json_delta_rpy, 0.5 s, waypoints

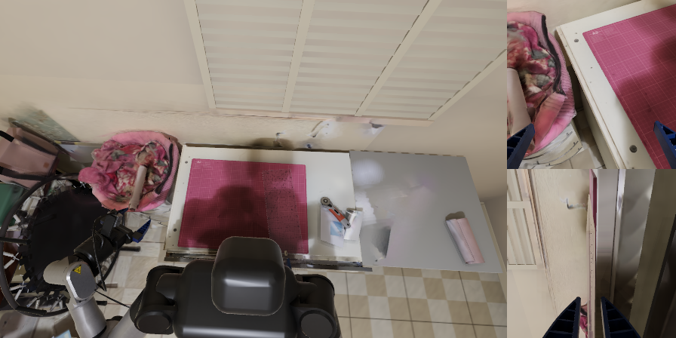R 123 -196 1, 99 14 0, 0 -1 -100, 17. L 244 416 229, 75 -31 -59, -38 -93 1, 102. Camera 54 -29 1178, 40 1 -92, 5 -100 1

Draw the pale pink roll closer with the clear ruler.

{"right": {"position": {"x": 9.9, "y": -1.2, "z": 0.3}, "rotation": {"roll": 0.5, "pitch": 0.1, "yaw": 0.4}}}
